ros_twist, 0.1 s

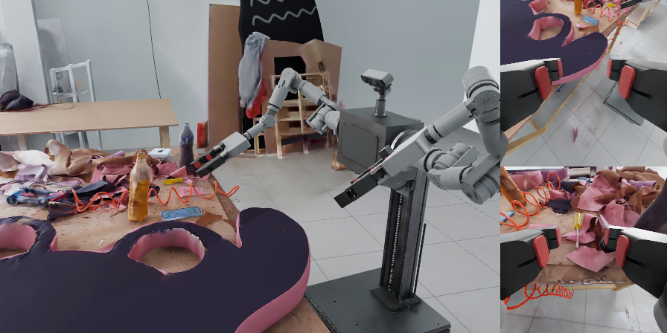R 713 -572 53, 88 -3 -48, -5 -100 -4, 106. L 521 451 306, 38 -59 -71, -84 -54 0, 106. Base. Head 0 36. Camera 1256 1462 831, -36 -87 -34, -93 38 0

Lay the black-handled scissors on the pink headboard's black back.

right_twist: {linear: {x: -0.044, y: -0.027, z: 0.036}, angular: {x: 0.11, y: 0.05, z: -0.19}}
right_gripper: {position: 0.106}
left_twist: {linear: {x: 0.000, y: 0.000, z: 0.000}, angular: {x: 0.00, y: 0.00, z: 0.00}}
left_gripper: {position: 0.106}
cmd_vel: {linear: {x: 0.000, y: 0.000}, angular: {z: 0.00}}
head: {pan: 0.00, tilt: 0.00}
